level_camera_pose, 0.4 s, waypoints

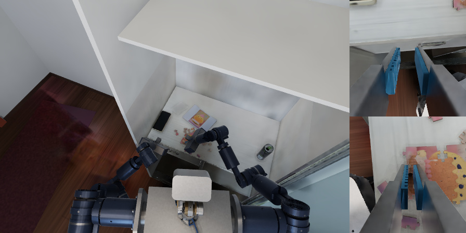R 69 1291 564, -41 88 24, 52 0 86, 7. L -104 1256 534, 23 88 42, 88 -1 -48, 17. Camera 1326, -1 86 51, 100 1 0
R517823391459588524552500586007 L474814384523588542588499452017

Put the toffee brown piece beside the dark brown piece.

R520825390458588522548501588000 L474814384523588542588499452016
